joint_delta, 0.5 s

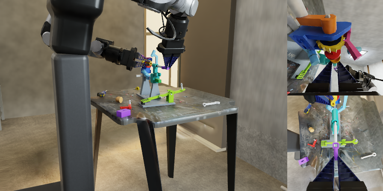R joints -45 -64 43 -108 -87 67 -133, 351 -140 194, 3 50 -86, 100 -5 0, 11. L joints 14 32 -30 -117 37 4 15, 347 62 193, 81 -54 -23, 27 -2 96, 16. Camera -218 -1180 325, 39 90 -22, 92 -40 0

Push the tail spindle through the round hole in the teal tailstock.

R499501500501500501499489 L482498496521504494497484
